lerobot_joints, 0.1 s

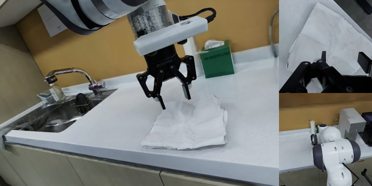R joints -2 7 1 -127 -1 133 -42, 531 -14 105, -3 -2 -100, -66 75 0, 61. Camera 163 -213 299, 74 60 -32, 50 -80 -34
{"j1.pos": -2.3, "j2.pos": 6.8, "j3.pos": 1.3, "j4.pos": -127.4, "j5.pos": -1.1, "j6.pos": 132.6, "j7.pos": -42.2, "grip.pos": 72}

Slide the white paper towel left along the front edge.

{"j1.pos": -3.4, "j2.pos": 9.7, "j3.pos": 1.2, "j4.pos": -125.4, "j5.pos": 0.0, "j6.pos": 134.7, "j7.pos": -47.2, "grip.pos": 73}
